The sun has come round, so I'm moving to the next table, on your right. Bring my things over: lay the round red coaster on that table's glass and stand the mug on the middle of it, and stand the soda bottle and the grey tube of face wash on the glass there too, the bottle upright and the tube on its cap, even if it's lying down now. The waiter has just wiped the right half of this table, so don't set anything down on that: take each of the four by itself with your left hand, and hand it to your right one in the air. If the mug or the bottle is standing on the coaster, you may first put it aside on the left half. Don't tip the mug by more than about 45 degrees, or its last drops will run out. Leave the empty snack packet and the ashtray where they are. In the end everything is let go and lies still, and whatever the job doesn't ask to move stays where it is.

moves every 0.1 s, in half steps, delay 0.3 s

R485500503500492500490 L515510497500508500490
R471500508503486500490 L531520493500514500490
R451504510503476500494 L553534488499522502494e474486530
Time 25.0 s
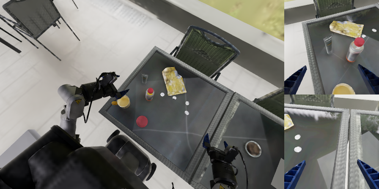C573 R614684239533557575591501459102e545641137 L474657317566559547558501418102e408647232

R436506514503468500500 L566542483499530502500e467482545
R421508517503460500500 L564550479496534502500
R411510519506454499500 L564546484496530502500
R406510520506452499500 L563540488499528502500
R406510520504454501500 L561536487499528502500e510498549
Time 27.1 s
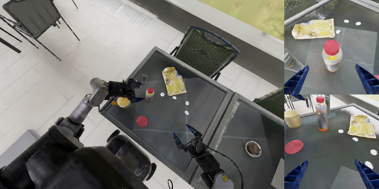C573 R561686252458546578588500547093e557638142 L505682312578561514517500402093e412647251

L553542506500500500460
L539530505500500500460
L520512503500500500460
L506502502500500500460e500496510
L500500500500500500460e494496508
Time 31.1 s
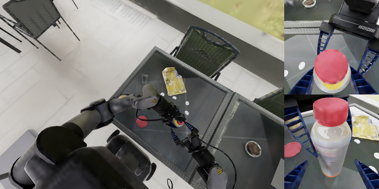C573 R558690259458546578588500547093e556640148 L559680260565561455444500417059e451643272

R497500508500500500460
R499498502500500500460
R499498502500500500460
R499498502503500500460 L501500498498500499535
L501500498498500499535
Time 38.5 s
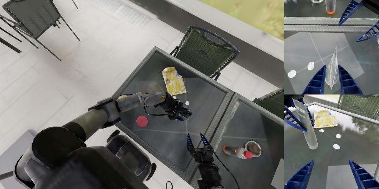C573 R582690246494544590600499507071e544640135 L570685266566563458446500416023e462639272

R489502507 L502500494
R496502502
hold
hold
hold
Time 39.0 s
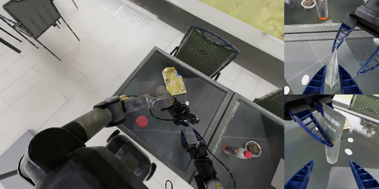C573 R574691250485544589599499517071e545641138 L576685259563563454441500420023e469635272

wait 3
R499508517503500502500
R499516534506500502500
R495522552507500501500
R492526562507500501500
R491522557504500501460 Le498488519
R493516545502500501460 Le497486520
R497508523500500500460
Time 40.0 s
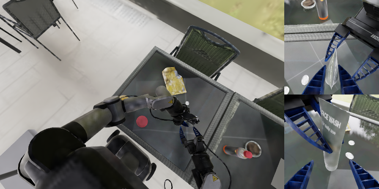C573 R574695258485540590599499517071e545644144 L576684259563563454441500420023e469635273

R499502507500500500462
R500500500500500500468 L502498497
R500500500500500500468 L502500497
R500500500500500500468 L502498497500500500540
L502498497500500500540
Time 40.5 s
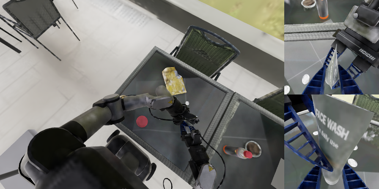C573 R573697265485539591599499517033e545646151 L575685259563563454441500420023e469634275

R515500487500506500490 L487488510500500500540
R531500473500510500490 L472478523500500500520
R556500448499518502490 L453464537502500501506e452490541
R573500433499524502490 L443456544e443488544
R591504416497532500490 L428482537503504502533
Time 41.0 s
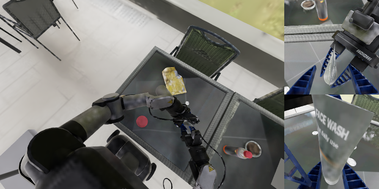C573 R575697263487539591599499514033e544646149 L573681260563562453440500420069e465633277

R598504407497534500490 L421508527502506501533
R602502402497536500490 L404542519502510504520
R604502403496536499490 L393560513502514504500
R602502402497536500490 L385572511503516505500
R603500400497536500490 L382572512503514505500
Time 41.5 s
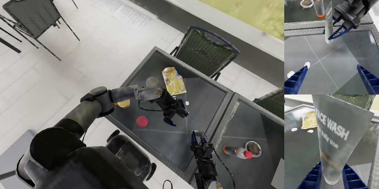C573 R597698244512540591599500487033e541644141 L555679267560563451436501423101e451633283

R601504396497536500490 L381572513502514507500
R600502398497534500490 L379572512502516507500
R597506398497534500490 L381572513502514504500
R596506400497534500490 L379572512501514506500
R576522419497528500490 L390566511502512507500
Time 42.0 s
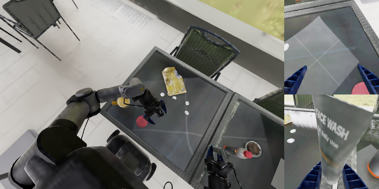C573 R622698220538542582590501457033e539642136 L526696269549567444424501435101e434636282

R562534440497522500490 L403558510503510505500
R535544469500512500490 L425544508502508504500
R517546485 L444534507501506506500
R504528498 L471518505
R503506500 L486508502e495492506
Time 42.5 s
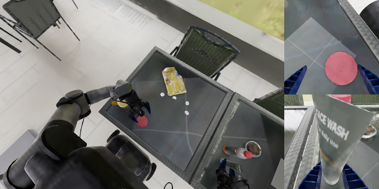C573 R639705202555544571579499439033e542642138 L501710271541569440417501445101e423636280

R503496500 L494504501e497492508
L496504505
L496502505
L495502503
L498502503
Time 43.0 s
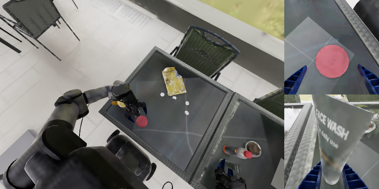C573 R640709202555544571579500439033e543643141 L498712271539569439416500446101e422635281

hold
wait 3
R500506500497500500490 L506516492
R498512499 L510534485
R498514499496500502490 L512540479
R498512499 L512538481
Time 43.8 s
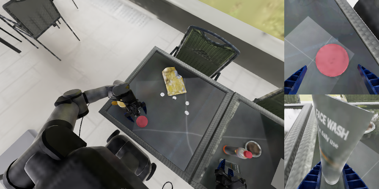C573 R640709201555544571579500439033e543643141 L498713271539570440416500446101e422635281

R498508499 L509524489
R498506499 L504512495
R500504500499500502538 L501506498
R500502500499500502538 L502506497
R490490487500500500532 L500506497
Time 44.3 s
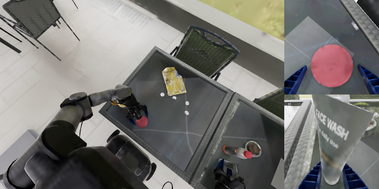C573 R640711201555546570579499439033e544643142 L500721268539570440416500446101e427638278

R480478474500500500512 L500506497
R463468453 L498508496
R453458443 L497508495
R442462457497492500500 L494508495499500502460e498494506
R437466474497486500500 L494508495499500502460e498494506
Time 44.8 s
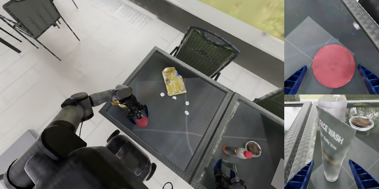C573 R637707198555545570579500439070e541642138 L501721268539570440416500446101e427639278

R434476504497476500500 L490508497500500503460
R431484527496468499500 L493508499502500501460
R431486543494464501500 L493488499502500501460
R429488546496464502500 L493468499500500503460
R429490546496464502500 L509450492
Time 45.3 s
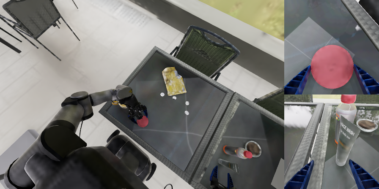C573 R623699194545546576586499450070e531638127 L502721268540569439416500445085e427638279

R429492546497464500500 L523444487
R430492544496462499533 L553454475500504497490
R429490546496464499533 L576464468
R430488547496464499520 L599464455500506497490
R427490547497462500500 L608462453501506498490
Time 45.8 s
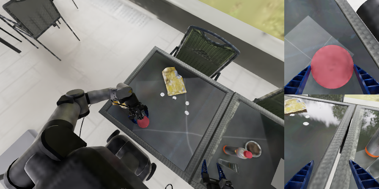C573 R603695206515549586599499483082e535635124 L505712266539570440416499445085e427635281

R430488547497462500500 L615460450
R429488546497462500500 L615462453500506497490
R429488546497464500500 L614464452500506497490
R429490546494464501500 L611464452
R429488546496464499500 L599466455501504498490
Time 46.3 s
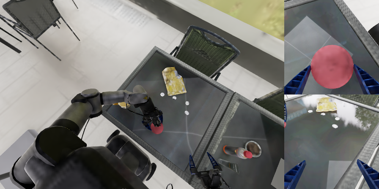C573 R587692217490551585599498513101e540634125 L530704255537570439415499447085e443636282

R431486543497464500500 L587470464
R443490534497470500500 L567478473
R458494528498478499500 L550482478500502500490
R476498514500488500500 L523492490
R492500504 L508496496
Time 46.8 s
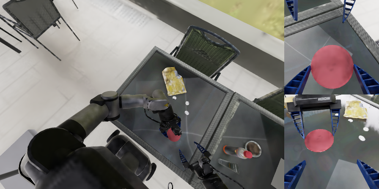C573 R569689228464553577590500543101e549634129 L555696244536569438414500450085e465633278

hold
hold
hold
hold
hold
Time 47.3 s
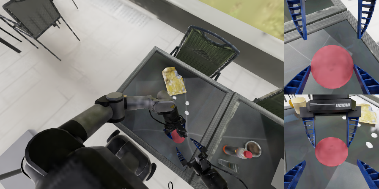C573 R565688231459553574587499549101e551635132 L559694242536569438413500450085e471631276

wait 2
R495510509
R491518518
R485522532
R480526538
R481522534
R486516527
R495508516499500502460
R497502508499500502460
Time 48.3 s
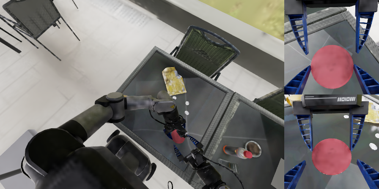C573 R562694236458554573587499550101e551637135 L559694242536569437413500450085e471631276

R499500502500502500460
R499500502500502500460
R499500502500500500460
R499500502500500500460
hold
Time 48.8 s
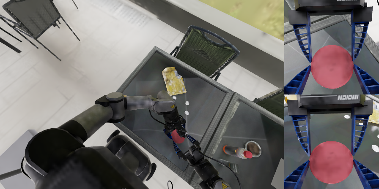C573 R561695239458554573587500550086e551639138 L559694242536569437413500451085e471631276

L500500500500500500519
L500500500500500500519
R513502487500508500490 L493484512500500500516
R527504473500514500490 L487470523
R543508448500524500490 L477448543
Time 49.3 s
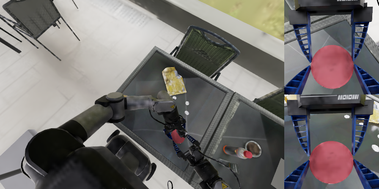C573 R561695239458554573587500550086e550638137 L559694242535569437413500451093e471630276

R556510435500532500490 L469434552e464470553
R560516423499534502490 L448440561501494498500e433476557
R562514424500534500490 L428458560501490498500
R562514424498534499490 L402478558497484498500
R559514424498534499490 L388488559497480498500
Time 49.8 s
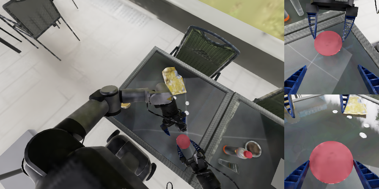C573 R570697229472554580594500533086e544637130 L554682251537569437414500449101e463627284

R558514426498534499490 L378494559497476498500
R559514424499534502490 L378492559497476498500
R559514424500532500490 L378500559497476498500
R559514424498534499490 L379506560497476498500
R559514424497534500490 L376516561497476498500
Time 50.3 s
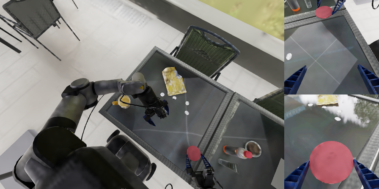C573 R585700211497554584600500504086e534635123 L528676266549566443423501436101e431626290

R558512426500534500490 L376520561497474498500e391480445
R558512423500534500490 L378528559496474499500e408488439
R556514422500532500490 L379532558494476498500
R556512422498532499490 L379542558494476498500
R556512422498534499490 L379546558496474499500
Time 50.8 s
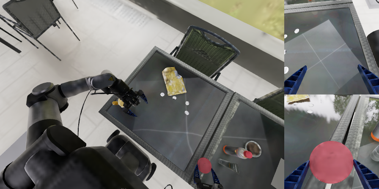C573 R601703191524554581596500472086e527634122 L496678283564562454440503420101e399620281

R555514423500534500490 L382548557496474499500
R555520423499532502490 L384550557496476499500
R546534437500528500490 L398546550496478499500
R541544448501524498490 L410540544496480499500
R523550470500514500490 L433530531497486498500
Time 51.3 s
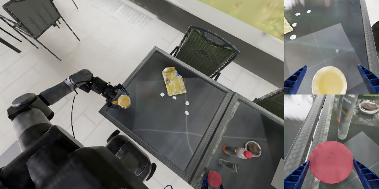C573 R614707174544554572585500448086e525635123 L469688297573559466456502410101e389619271

R514544488 L450522525497490498500
R506524499 L477510513
R504506501 L493502505
R504498498
R503498500
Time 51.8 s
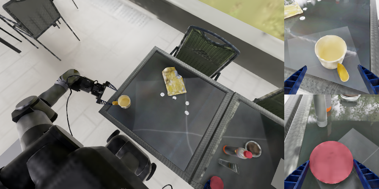C573 R620718165553555565578500437086e529639128 L451696306578557474469499405101e390622269

R503496500
R503496500
hold
hold
hold
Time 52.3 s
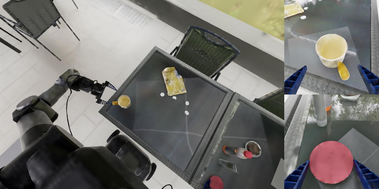C573 R620718165553554565578500437086e530639128 L451696306578557474469499405102e390622269

hold
R501506498 L515510497
R501514498 L529520492
R502514501 L552534482
R502512501 L564542479
R502508501 L570544476
R502506501 L567544476
R502502501500500500518 L553534481
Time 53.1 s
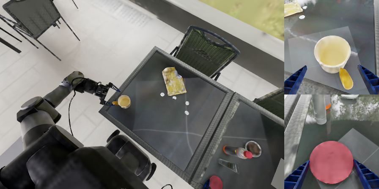C573 R620720165553554565578499437086e531640130 L460702304578557474469500405102e393626269

R500500500500500500518 L540526485
R492486491500500500515 L521514493500500500460
R485470480 L505506497500500500460
R468454463 L500502500502498501460
R459440452 L500504500500498503460
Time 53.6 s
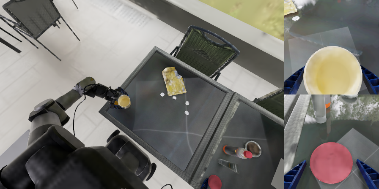C573 R621720165553554565578500437101e531640129 L471709300578556474468500405095e398632268

R454440459500498500500 L498486499499500502460
R453444473500494500500e452460457 L500466497
R449460511503486500500e468468470 L519458489501506498490
R444476540503478500500 L534458479501510498490
R437486578507468501500 L559470460500516500490
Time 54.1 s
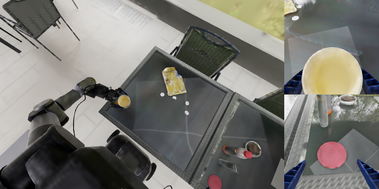C573 R613707157553553566578500438102e520634122 L471708300578557474469499405089e398631268

R432488597507464501500 L576482448500522500490
R428488609508462499500 L594482439500528497490
R425488612510460500500 L603478436500530497490
R423488612510460500500 L606478433500530497490
R424486613510458497500 L607478431500530497490
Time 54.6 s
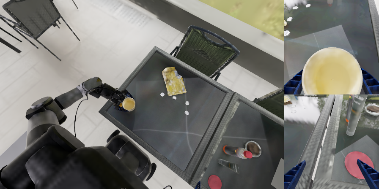C573 R596700176532549581593502462102e517631119 L486701290572558462454499411089e400630271

R424486613511458499500 L605478430500530497490
R424486613510458500500 L607476431500532497490e592528519
R423484612510458500500 L606478433501532498490e602524516
R423484612511458499500 L607476434500528497490
R423484612511458499500 L603478433500528497490
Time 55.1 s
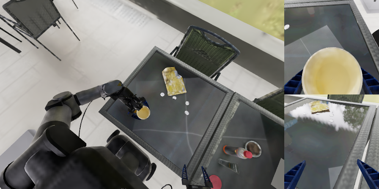C573 R578698201504542590600504494102e520634122 L509698274561557445434499425089e415634278

R424484611511458499500 L601480432501530498490
R431484598508464499500 L592480440501528498490
R438488586507468501500 L583480448500524497490
R452490564506474499500 L562486462500516500490
R466494550506482499500 L547488469500512500490
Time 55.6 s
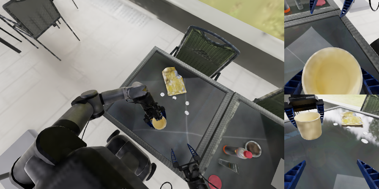C573 R559694228471535589595502530102e530640130 L534694258545557431417499445089e443637281

R483498525503492500500 L524494483500506500490
R493500509 L511496493e511490506
Le501492508
hold
L503496500
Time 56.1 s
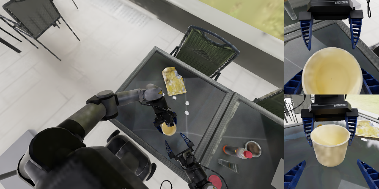C573 R551692240458531585589500545102e537644138 L545691250537557427411500455089e461634279

L504496498
L502496497
hold
hold
hold
hold
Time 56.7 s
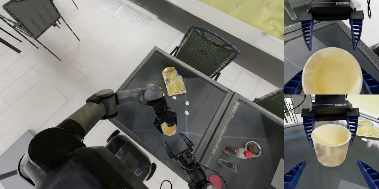C573 R550693240457531585589500545102e536644139 L546691250537557427411500455089e461633280

R495506513
R487510526
R478516541
R473520550
R471520553
R474520553 Le501488511
R478516544e512506524 Le500486513
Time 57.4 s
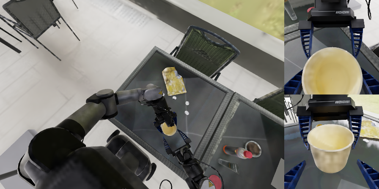C573 R547695246458532585589499545102e536645142 L546691250537557427411500455089e460633281

R483510532e516502515 L499502504
R490506513500498500460
R498502503500498500460
R501500498500500500460
R501502498499500502460
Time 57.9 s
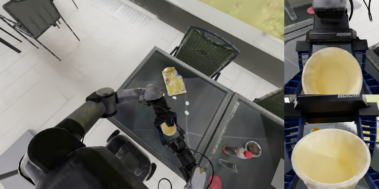C573 R542699257457531585589500545089e537647148 L546691250537557427411500455089e460632282

R500502497499500502460e513496493 L500500500500500500515
R500502497500500500460e515494491 L500500500500500500515
R516502482500506500490 L493488515500500500512
R528498471502514501490 L484480530e486480525
R552500447500524500490 L472462552e470472538
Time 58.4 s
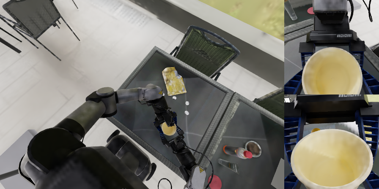C573 R542700257457531585589500545089e537647148 L546691250537557427411500455095e460631283

R566500432500530500490 L462456562501498498500
R582502414500538500490 L454452553498490499500
R589504402499544502490 L449454536496484499500
R593504397499546502490 L450466519494482498500
R593502400500546500490 L455472508495482496500
